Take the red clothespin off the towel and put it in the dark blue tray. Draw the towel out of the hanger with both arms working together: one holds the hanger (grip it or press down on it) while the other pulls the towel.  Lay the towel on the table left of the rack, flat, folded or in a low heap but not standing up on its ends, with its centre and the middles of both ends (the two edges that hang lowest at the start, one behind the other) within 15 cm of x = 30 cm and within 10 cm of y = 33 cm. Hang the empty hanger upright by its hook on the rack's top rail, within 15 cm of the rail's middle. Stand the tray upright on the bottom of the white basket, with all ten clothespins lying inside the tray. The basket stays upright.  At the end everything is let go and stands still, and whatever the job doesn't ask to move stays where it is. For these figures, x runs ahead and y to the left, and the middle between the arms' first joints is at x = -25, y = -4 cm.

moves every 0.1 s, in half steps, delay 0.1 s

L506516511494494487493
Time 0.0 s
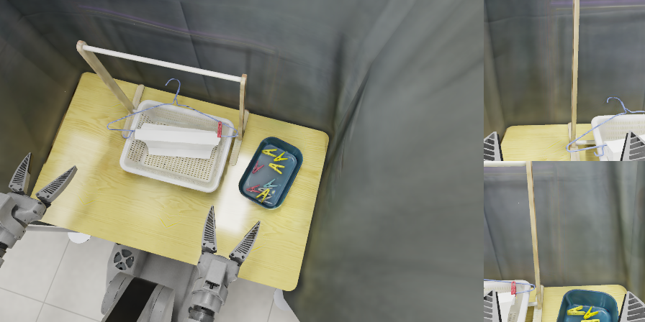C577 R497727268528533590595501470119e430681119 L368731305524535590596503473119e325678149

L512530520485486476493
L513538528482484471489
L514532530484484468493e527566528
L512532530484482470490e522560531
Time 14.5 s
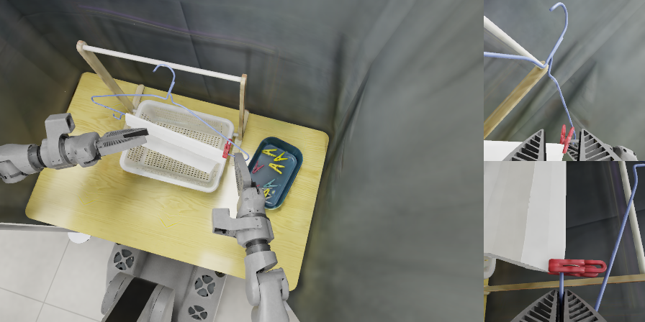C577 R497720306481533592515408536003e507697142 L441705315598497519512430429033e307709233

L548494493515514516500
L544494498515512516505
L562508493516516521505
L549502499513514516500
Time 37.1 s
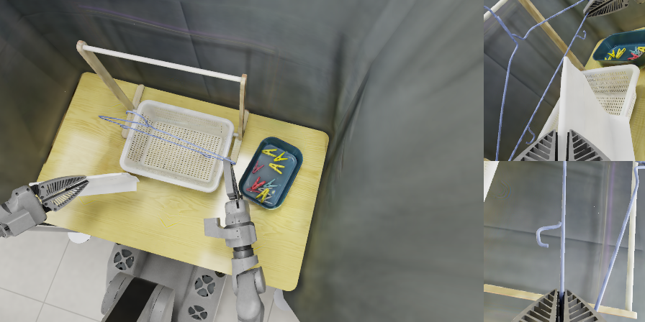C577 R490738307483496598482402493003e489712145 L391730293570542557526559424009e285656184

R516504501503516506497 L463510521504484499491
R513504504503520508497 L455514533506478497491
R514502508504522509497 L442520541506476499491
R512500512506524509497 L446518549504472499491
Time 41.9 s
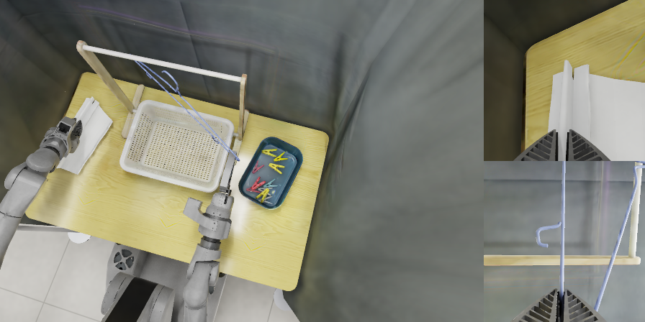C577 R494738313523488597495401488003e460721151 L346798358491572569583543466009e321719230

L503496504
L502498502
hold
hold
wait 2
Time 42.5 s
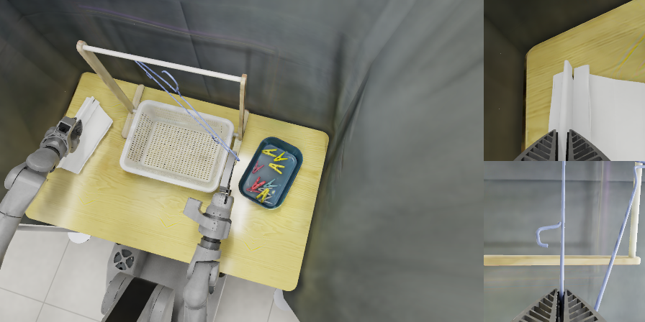C577 R494738313523488597495401488003e460721151 L347798358491571569583543466009e321719230

R498502521 L502500500500500500527
R495504542500502498497 L502500500500500500527
R494502554 L503490491500500500518
R496500556 L503482483
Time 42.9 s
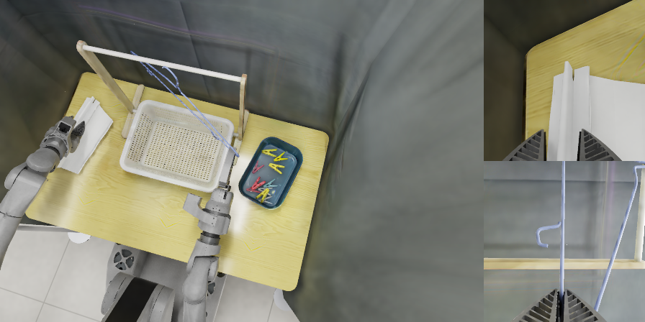C577 R493739317523488596494401489003e459722155 L347797358491571570583543466033e321719229

R495508540 L499468464
R494516525502502500497 L497456452
R495518515 L499454449
R494518511 L501454449502500498500
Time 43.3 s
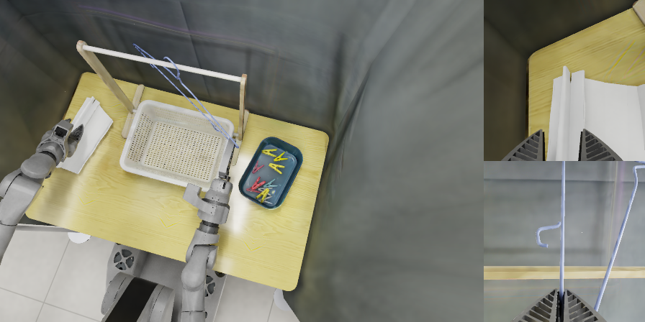C577 R493742323524488596494401489003e458725162 L349790352492571570583543466035e319719224

R495520507 L503452449505500495500
R495520507 L504458446
R493518507 L506458446505500495500
R491516508 L507452448509502492500
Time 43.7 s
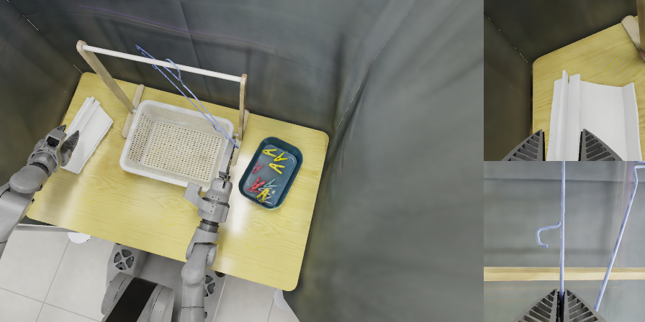C577 R493746324525488596494401489003e458725164 L351780343494569572585542467035e317717214

R491516506 L509456450509502492500
R493510505 L511458447507502493500
R493506505 L511452447508502490500
R493504505 L509454452508502490500
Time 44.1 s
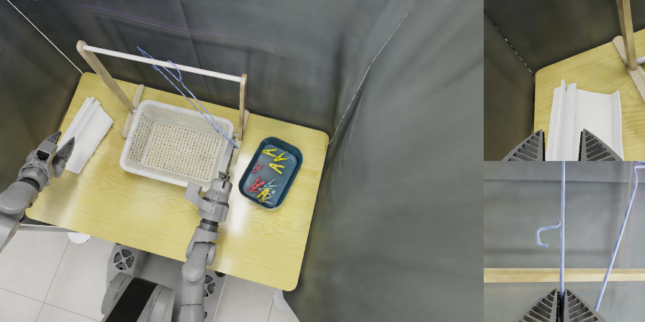C577 R493749325525488596494401489003e457726166 L353770334499564577586539468035e314714201

R492502503500498500519 L511458449506504491500
R492500503500498500519 L513454447509504492500
R492500503500500502516 L513456449509502492500
R485504476 L509456448507502493500
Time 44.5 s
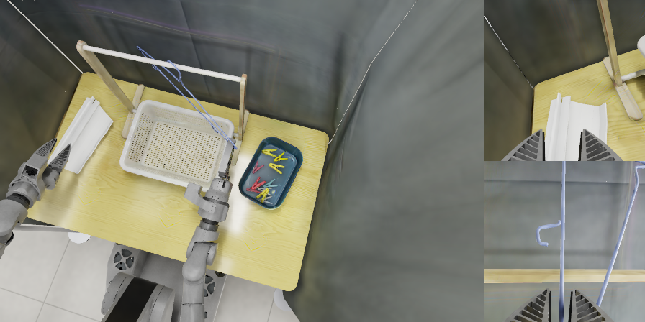C577 R492750325525487596493401489019e457726166 L356760324506558581588536468035e312707186

R481506451 L507452448509502492500
R481510438 L509456450509502492500
R490516435498504511500 L502480469
R497522427497510519500 L496496487
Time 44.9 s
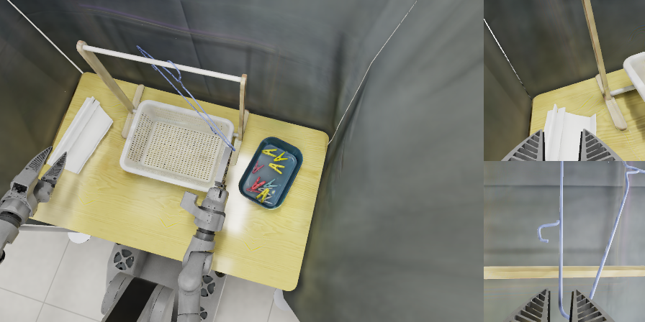C577 R490751317526488596496401489020e455724160 L359751316510553584589533469035e312698173

R501516451499508514500 L495500497
R510514468497510519500 L496498501
R521514470497514529500 L496500501
R524518467496518535500 L496500501
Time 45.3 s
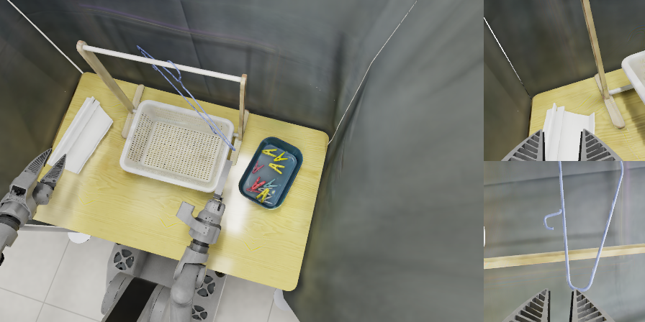C577 R491754308533493594509401490020e450720153 L359751315510553584589533469035e312697171

R524520467496518535500 L496500501
R523520469496518535500 L496500501
R524522473496518535500
R523522480496520535500
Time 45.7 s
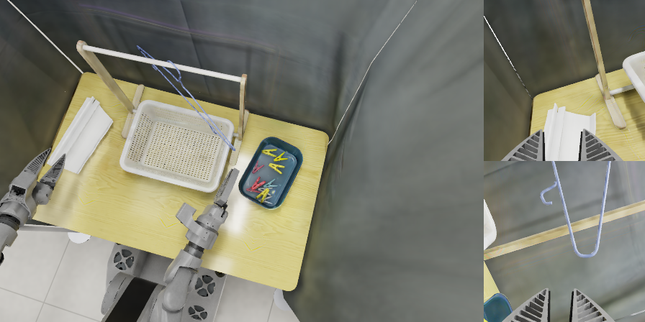C577 R495757302544505590532406490020e442717150 L358751315510553584589533469035e312697171

R521522484496520533500
R519524491498518535500
R517526495498518535500
R518528501496518535500
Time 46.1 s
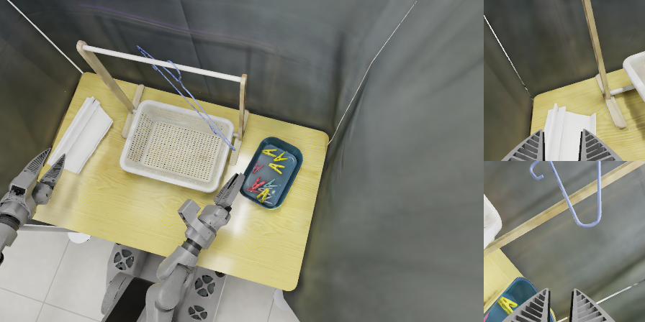C577 R499762300552519583552416487020e435715152 L358751315510553584589533469035e312697171

R518526507496520535500
R517522513498520533500
R513524518498518535500e498514545
R512526522498518535505e509520549
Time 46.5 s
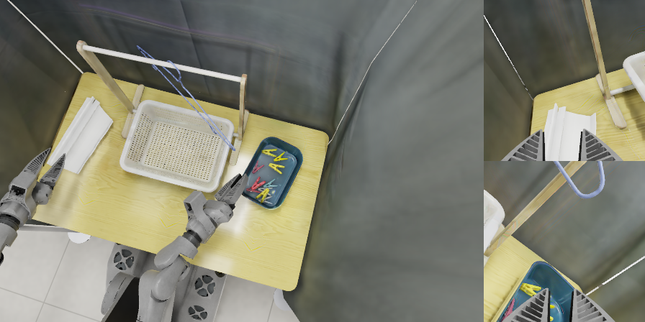C577 R502769301555536575570431481020e428715160 L358751315510553584589533469035e312697171

R511522528498518533505
R510522531498518533500
R512524530498518535500e509518570
R508524531500518535500e518520568
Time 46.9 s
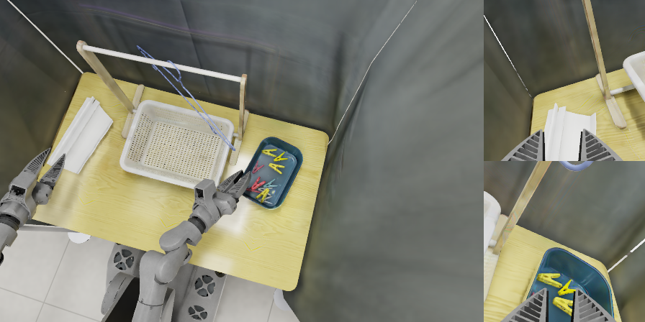C577 R503775305553551567582449474024e428717171 L358751315510553584589533469035e312697171

R518520529498518531500
R513520528497518529500
R503518528499514527500
R500514522500510522500e523510549
